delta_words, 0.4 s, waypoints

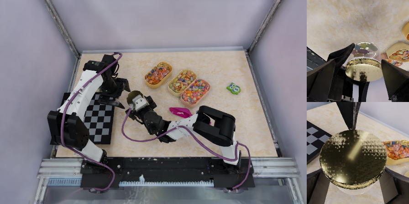R -107 814 458, -49 5 87, 84 -21 49, 82. L -168 770 455, 11 99 8, 25 -11 96, 85. Camera 953, -3 87 49, 100 4 0

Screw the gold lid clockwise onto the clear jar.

R up 5 tipaway 1 tipleft 1 close 41 L right 5 up 5 away 10 tipaway 3 ccw 1 tipright 1 open 1
